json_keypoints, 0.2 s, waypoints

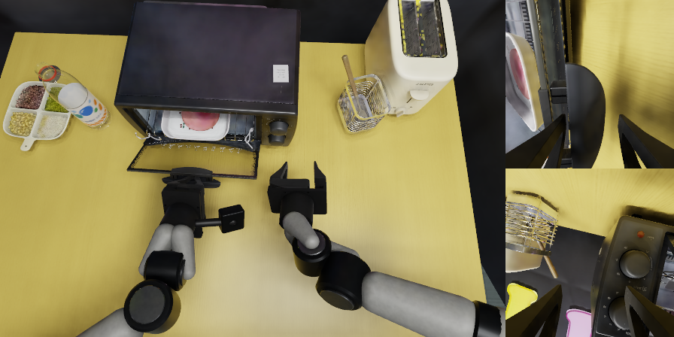R 452 -55 118, 87 -14 -47, 4 97 -22, 53. L 411 157 100, 72 -4 -70, -69 2 -72, 44. Camera 278 27 703, 28 2 -96, 2 -100 -1
{"right": {"points": [347.6, -38.5, 174.1, 450.9, -90.8, 126.0, 453.5, -19.6, 109.6]}, "left": {"points": [324.9, 161.7, 183.2, 388.9, 157.6, 76.8, 433.3, 156.1, 122.7]}}

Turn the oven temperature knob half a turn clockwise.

{"right": {"points": [345.1, -19.1, 157.1, 448.9, -77.9, 117.8, 451.5, -8.7, 91.2]}, "left": {"points": [372.1, 162.2, 236.0, 419.5, 159.4, 121.1, 470.8, 157.3, 160.5]}}
